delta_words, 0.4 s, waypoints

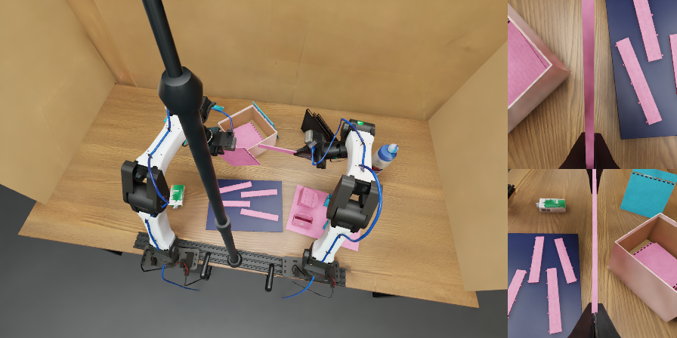R 159 758 457, -87 46 16, 13 -10 99, 2. L -111 818 499, 42 91 3, -14 10 -99, 5. Camera 1003, 1 89 46, 100 -1 0

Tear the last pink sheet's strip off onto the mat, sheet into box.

R right 0 close 2 L up 3 away 1 tipaway 1 close 5
